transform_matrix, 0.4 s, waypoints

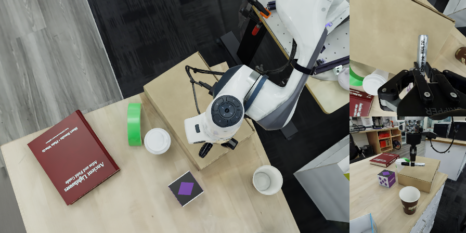R 575 208 146, 0 1 -100, -42 91 1, 20. Camera 770 309 1350, -11 -18 -98, -85 52 0
matrix: -0.907 -0.421 0.000 0.575 -0.421 0.907 0.010 0.208 -0.004 0.009 -1.000 0.146; gripper: 0.020

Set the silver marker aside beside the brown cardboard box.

matrix: -0.872 -0.490 0.002 0.603 -0.490 0.872 0.000 0.325 -0.001 0.000 -1.000 0.125; gripper: 0.000
